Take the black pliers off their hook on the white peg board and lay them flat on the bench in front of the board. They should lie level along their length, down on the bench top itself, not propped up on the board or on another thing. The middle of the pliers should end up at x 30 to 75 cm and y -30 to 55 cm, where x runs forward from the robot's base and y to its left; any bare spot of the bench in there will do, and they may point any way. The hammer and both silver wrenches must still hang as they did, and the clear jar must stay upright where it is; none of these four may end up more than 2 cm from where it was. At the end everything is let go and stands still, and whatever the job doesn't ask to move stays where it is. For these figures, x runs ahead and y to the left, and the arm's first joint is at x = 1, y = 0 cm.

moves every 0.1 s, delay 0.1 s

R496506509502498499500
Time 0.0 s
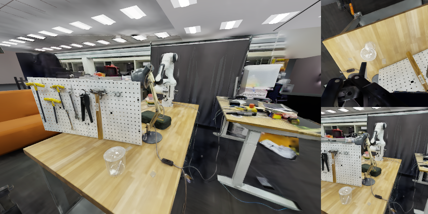C518 R397491322516598509428505569088e352443202

R492512518505495498500
R488520526507493497494
R488521527507493497494
R489519526507493497500
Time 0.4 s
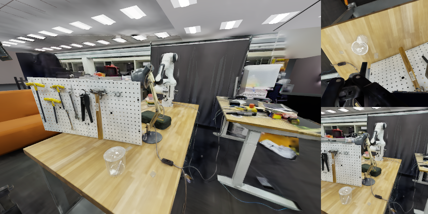C518 R393497331519596519423503563081e353443202

R490518527507493497500
R490519528507493497500
R489520527507493498500
R490520527507493498494
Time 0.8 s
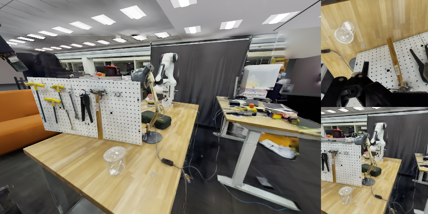C518 R389504341520593529417501556081e354441203

R491519528507492497494
R490519528507493497495
R491519528507493497500
R492519529507493497500
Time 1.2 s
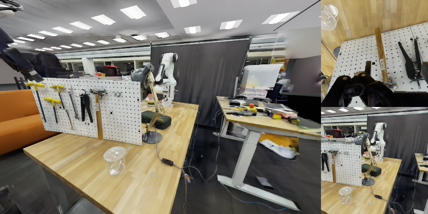C518 R386511352520589541412499547075e357436210

R492518528507493497500
R494519529507493497500
R495518529507493497500
R495518528507493497500
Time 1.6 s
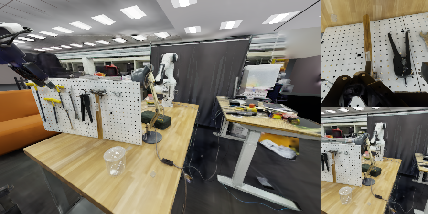C518 R382520365519583553406499535075e359429224

R497518530507493497500
R498517530507493497500
R498517528506494497500
R499510518504497498500
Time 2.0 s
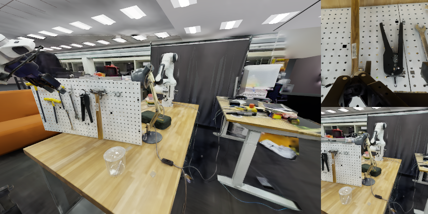C518 R381527377516577562403500526075e360425239

R498507514
R498506513501499500500
R500508515
R502508513501499500500
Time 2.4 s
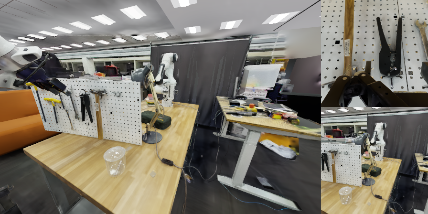C518 R380530382516575564403500524075e359425248

R500505510
R498504508
R499504507
R500504507501499500500
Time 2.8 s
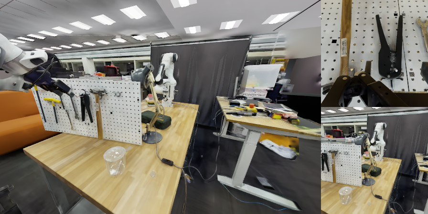C518 R380532386516575564403500524075e359425255

R500504507
R499504506
R499502504
R499500502
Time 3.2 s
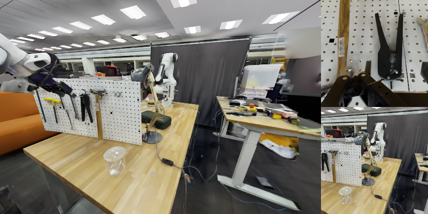C518 R380533388516574565403500523075e359425258

hold
hold
R502506508
R504511516
R506515525501499500500
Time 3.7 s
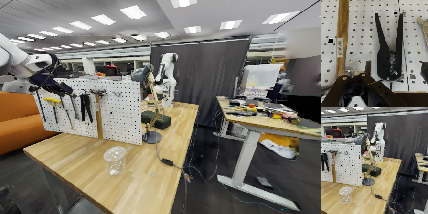C518 R381535390516574565403500523075e359426262

R506515526
R503511518
R502508516500499500500
R501508515
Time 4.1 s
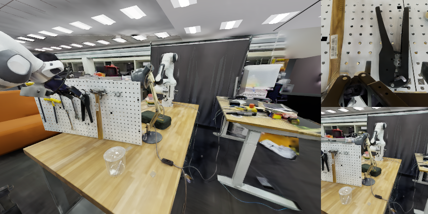C518 R383540398515574566402500522075e361428273

R504508515
R503505509
R499504507
R500504507
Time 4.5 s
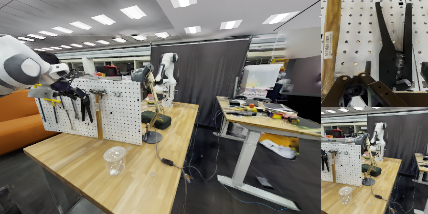C518 R384542402514574566402500521075e361430278

R503504509
R502503508
R500503505
R501502505
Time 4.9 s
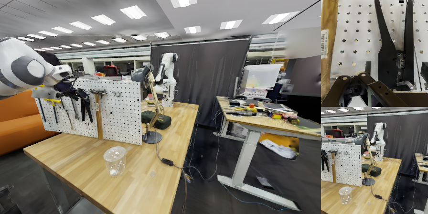C518 R385543405515574566402500522075e362431281

R501503506
R502502506
R501502503500500500460
R499501501500500500460
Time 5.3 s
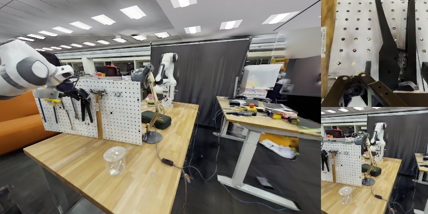C518 R385543407515574566402500522072e362432282

R499501500500500500460
R500501500500500500460
R501501500500500500460
R501500501500500500460
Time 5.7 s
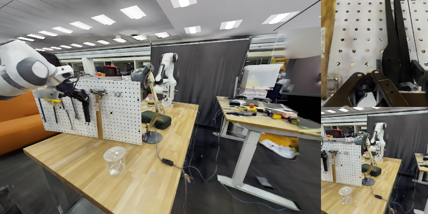C518 R385543407514574566402500521047e362432282

R500500500500500500460
R499497497500500500460
R498493493
R497490486
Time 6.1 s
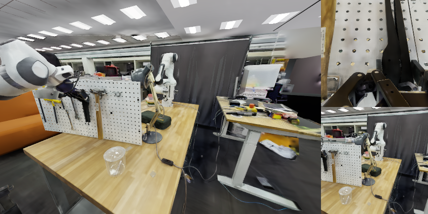C518 R385543407515574566402500521047e362431282

R495490482
R495492479
R495493479
R495494478
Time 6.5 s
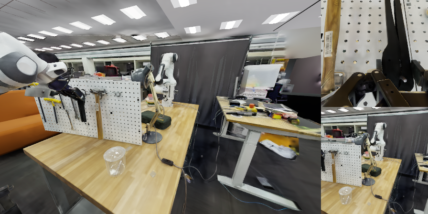C518 R383540400515574566402500521047e361429274

R496495477
R497497479
R498498482
R499498486
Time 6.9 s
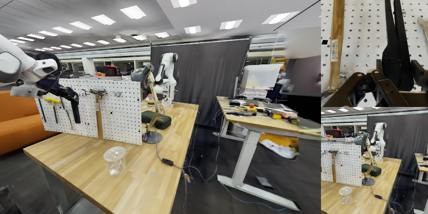C518 R381538391514574566402500521047e360427266

R499498492
R498499494
R499499494
R499499491
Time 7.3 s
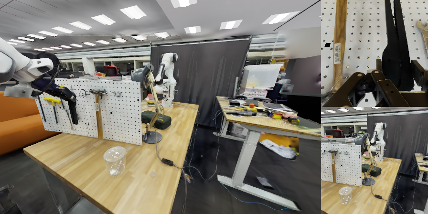C518 R380538388514574566402500521047e359426263

R498499492
R498499492
R499499493
R500499495
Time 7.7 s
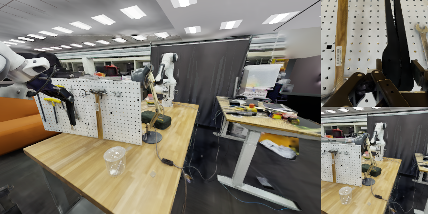C518 R379538385514574566402500521047e359426260

R500499498
hold
hold
hold
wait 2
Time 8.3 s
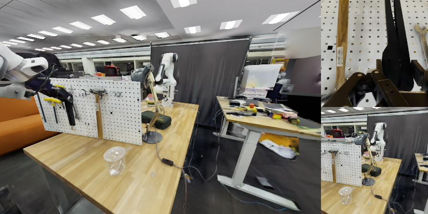C518 R379538384514574566402500521047e359426259

hold
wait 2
R498501493498499499490
R497502487497498498490
R495507482493494496490
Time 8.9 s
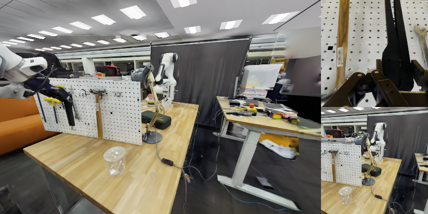C518 R379538382514575565402501520047e359425258

R495510482490490493490
R495515484487488493490
R494516486487488493490
R494520489487488493490
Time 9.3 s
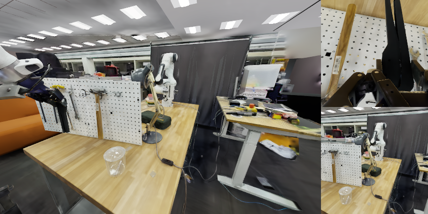C518 R376543375514582555401513505047e362424253

R495520491488489492490
R494522493487489492490
R495522495487489492490
R496522497487488492490
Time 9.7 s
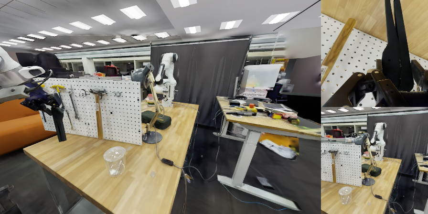C518 R374553370516590540405525482047e366424258

R497523497487488492490
R497523498487489492490
R495521498488491494490
R498512502494494496490
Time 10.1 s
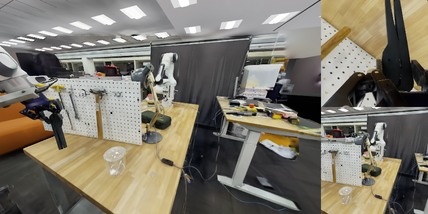C518 R372562367521594525413530461047e377425268

R500513503493493495490
R499518500490489492490
R494523499487489491490
R499521503488489492490
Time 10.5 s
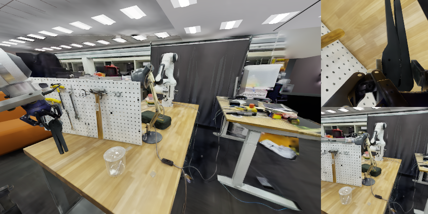C518 R371570367527595515423531445047e397430280

R500522502488489492490
R497522502488488492490
R499522502488488491490
R500522503488489491490
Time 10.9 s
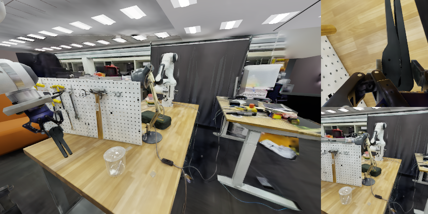C518 R370579366536593504438527426047e403440294

R499522503488489492490
R500522503488489492490
R501522503488489491490
R500522503488488491490
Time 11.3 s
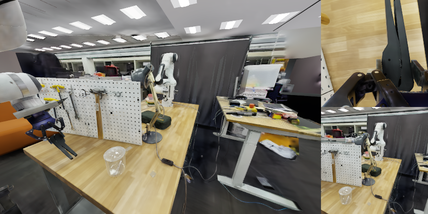C518 R370589365548588494455519413047e402450306

R499522504488488491490
R501522503488489492490
R501522503488489491490
R501522503488489492490
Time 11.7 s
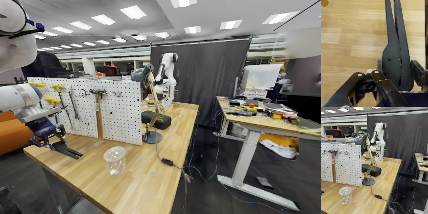C518 R370598365559580488473506404047e397461316

R500512503494494494490
R501510504498498498490
R503509503
R503514501499499499490
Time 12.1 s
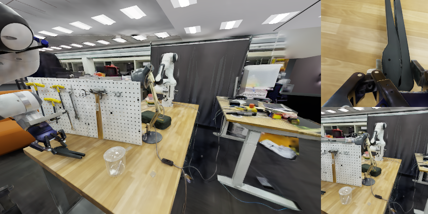C518 R370604366564576487479501402047e392468321

R501513501
R500507502499499498490
R500505502
R501506502
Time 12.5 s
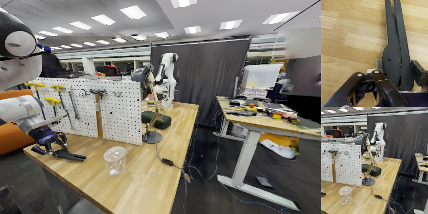C518 R370608366565575487481499402047e391471322

R501508502
R501507502
R501505502
R501504502
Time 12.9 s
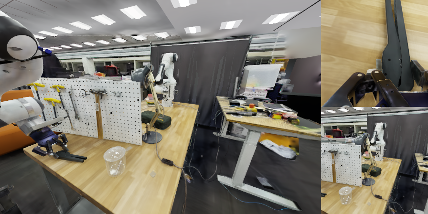C518 R370610366565574486481499402047e391472323

R501504502
R501504501
R500504501
R500504501
R500504501
R500504501
R500504501
R500504501
R500504501
R500504501
R500504501
R500504501
R501504501501500501528
R501503501501500501528
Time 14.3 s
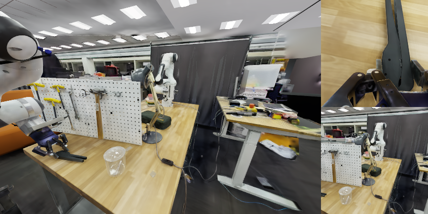C518 R370610366565574486481499402047e391472323

R501502501501500501528
R501499499500501500521
R494486501500500500525
R489475502500500500517
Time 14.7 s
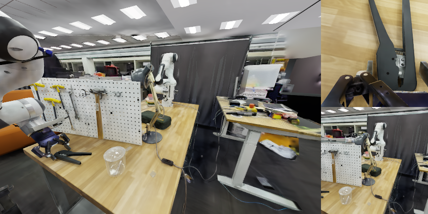C518 R370610366565575487480500402075e391472323

R484461503500500499509
R481458503
R478458503
R479458503
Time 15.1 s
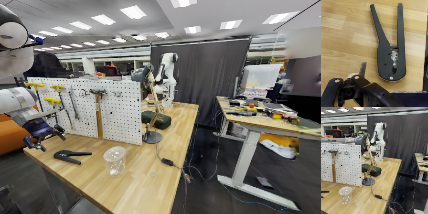C518 R361594368565575488481501402088e388464320

R489475501
R498492500
R502503499
hold
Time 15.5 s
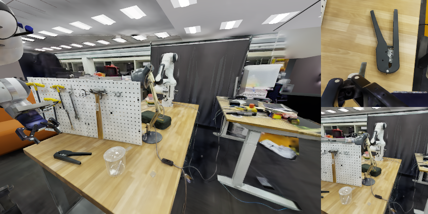C518 R359588368565575487480500402088e386461318

R499497501
R500498500
hold
hold
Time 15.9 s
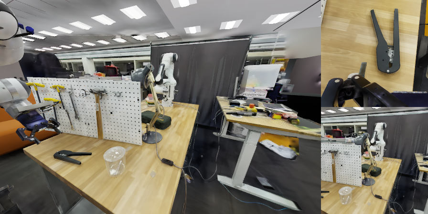C518 R359588368565575487480500402088e386461318

hold
hold
hold
hold
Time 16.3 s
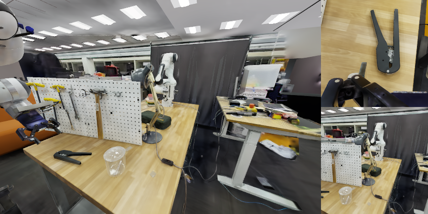C518 R359588368565575487480500402088e386461318

hold
hold
hold
hold
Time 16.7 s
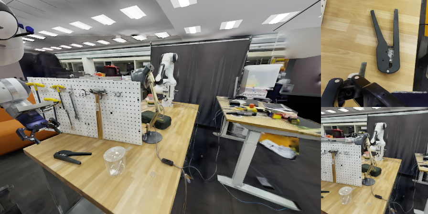C518 R359588368565575487480500402088e386461318

hold
hold
hold
hold
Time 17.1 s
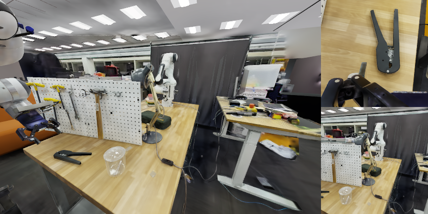C518 R359588368565575487480500402088e386461318

done
